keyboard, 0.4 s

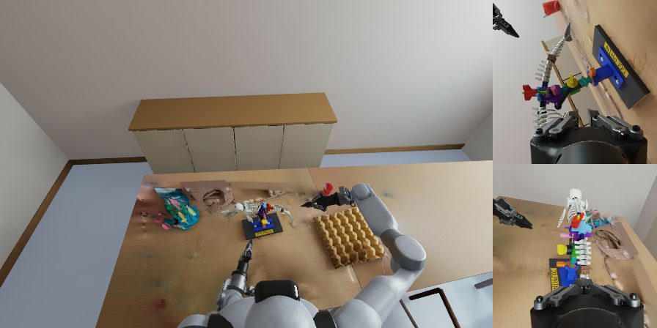R 269 1072 637, -89 46 6, -4 -21 98, 0. L -2 1133 475, 27 20 94, -40 91 -8, 15. Camera 1290, -2 75 66, 100 2 0

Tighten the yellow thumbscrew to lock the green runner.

R> r1 L> a1 s1 z5
